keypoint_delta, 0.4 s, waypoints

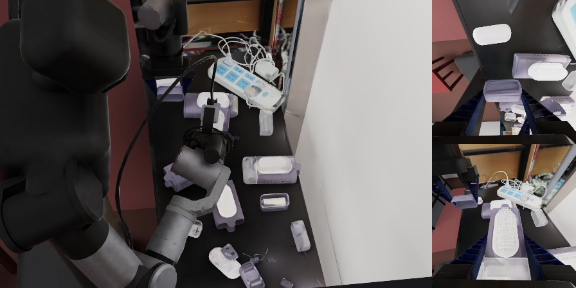R -5 1215 788, 8 57 82, 100 0 -10, 75. L -129 1226 922, 2 98 -18, 100 -2 2, 75. Camera 1325, 0 85 52, 100 0 0

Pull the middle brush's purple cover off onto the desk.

R500500500541499497461499504 L478537499459501498540499499
